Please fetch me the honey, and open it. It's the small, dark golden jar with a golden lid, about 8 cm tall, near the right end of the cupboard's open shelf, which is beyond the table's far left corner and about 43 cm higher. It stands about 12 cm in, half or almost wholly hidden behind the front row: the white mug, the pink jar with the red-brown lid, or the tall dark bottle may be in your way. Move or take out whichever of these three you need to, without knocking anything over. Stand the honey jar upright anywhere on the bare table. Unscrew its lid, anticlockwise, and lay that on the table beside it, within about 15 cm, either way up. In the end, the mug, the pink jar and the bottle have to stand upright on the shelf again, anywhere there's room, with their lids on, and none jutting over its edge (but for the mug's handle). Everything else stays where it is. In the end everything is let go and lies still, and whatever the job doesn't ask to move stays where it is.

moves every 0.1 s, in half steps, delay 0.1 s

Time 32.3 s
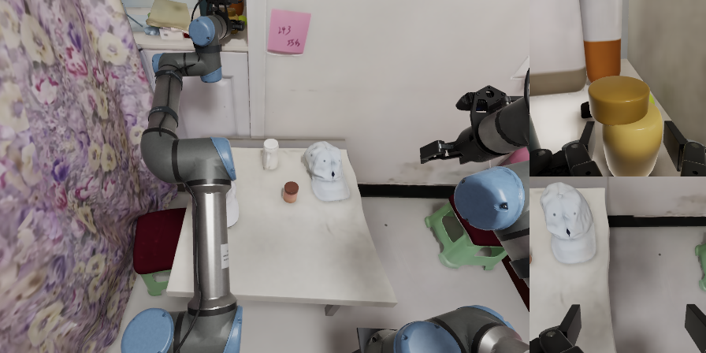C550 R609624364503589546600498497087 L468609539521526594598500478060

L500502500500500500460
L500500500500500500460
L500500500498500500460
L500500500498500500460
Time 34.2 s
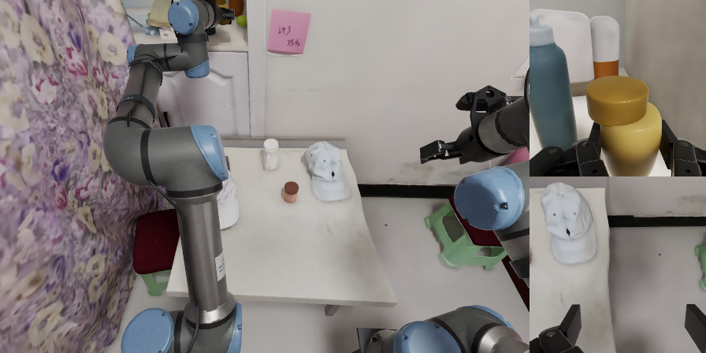C550 R609624364503589546600498497087 L463590513521527594598500478049

L523428401
L535428402
L539432406
L530446425
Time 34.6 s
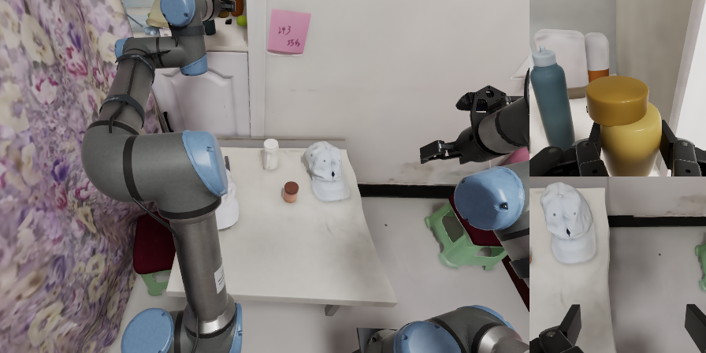C550 R609624364503589546600498497087 L467577493521527594598500478049

L523460443
L511480473
L507490486
L502496498
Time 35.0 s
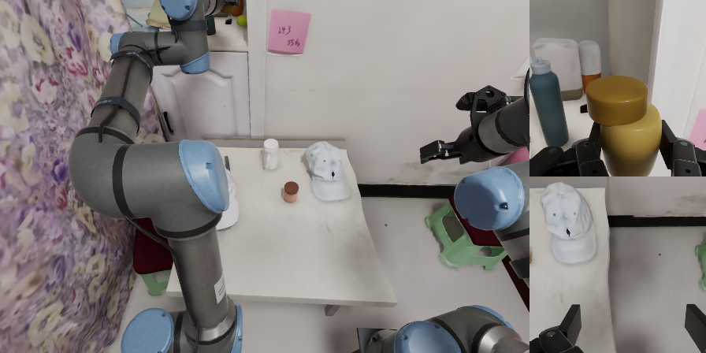C550 R609624364503589546600498497087 L470572487521527594598500478049

L500496498
L500496498
hold
L500496498
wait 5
L504508500
L518532501498506504490
L540568502492514510490
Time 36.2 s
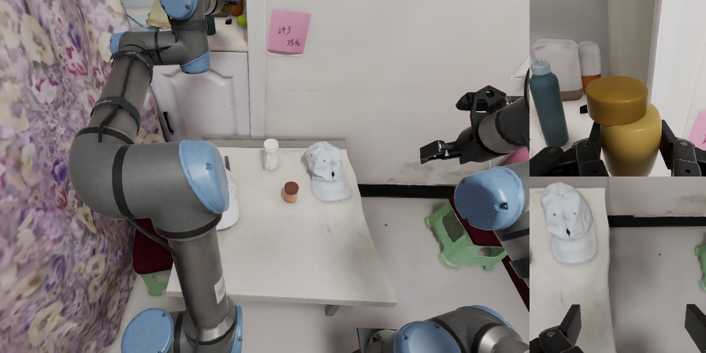C550 R609624364503589546600498497087 L471572486521526594598500478049

L566608499487524515490
L586644494483530517490
L605674485481538519490
L620694470479546521490
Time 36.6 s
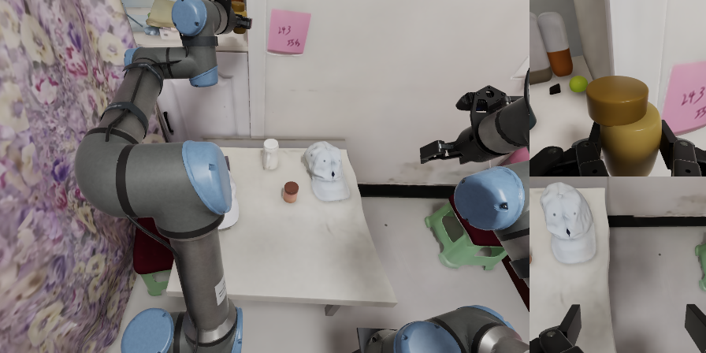C550 R609624364503589546600498497087 L483591485532536588593506463049

L633716448479552523490
L642728425479558521490
L649736399481564517490
L650734373481568513490
